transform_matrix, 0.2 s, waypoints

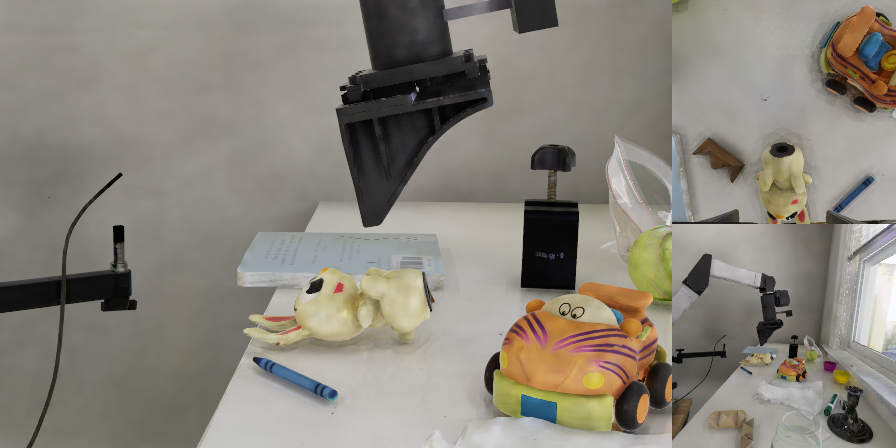R 419 94 106, 19 -6 -98, -34 -94 0, 74. Camera 234 -602 240, 21 95 -21, 98 -22 0
matrix: 0.921 -0.342 0.186 0.419 -0.336 -0.940 -0.065 0.094 0.197 -0.003 -0.980 0.106; gripper: 0.074

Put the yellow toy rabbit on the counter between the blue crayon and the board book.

matrix: 0.923 -0.339 0.179 0.419 -0.333 -0.941 -0.068 0.095 0.191 0.004 -0.982 0.100
